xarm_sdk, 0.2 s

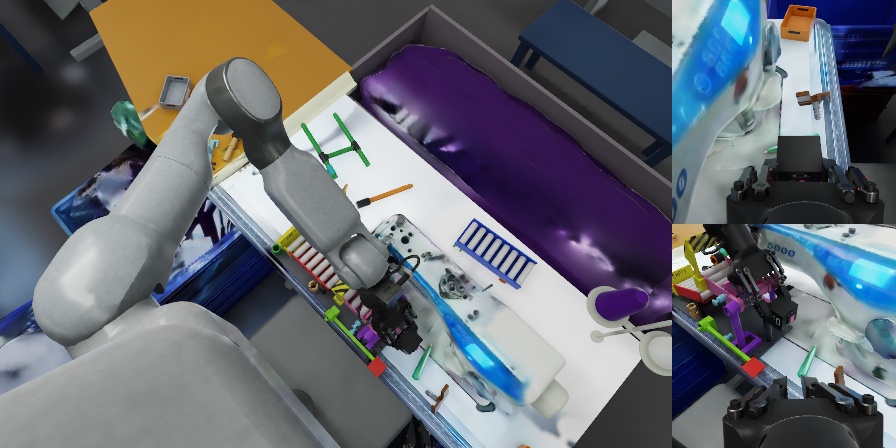R 204 -196 124, 55 51 -66, 68 -74 0, 18. L 316 -78 76, 1 -62 -79, -100 -3 0, 44. Camera 137 -34 1086, 24 25 -94, 73 -69 0
right.set_servo_cartesian([204.4, -196.0, 124.0, -180.0, -48.4, 42.4])
right.set_gripper_position(168)
left.set_servo_cartesian([316.5, -78.2, 76.4, 179.8, -38.0, -88.3])
left.set_gripper_position(418)

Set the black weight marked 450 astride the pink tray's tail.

right.set_servo_cartesian([204.4, -196.0, 124.1, -179.9, -48.5, 42.5])
right.set_gripper_position(180)
left.set_servo_cartesian([314.4, -77.6, 73.0, 179.6, -37.9, -88.3])
left.set_gripper_position(0)
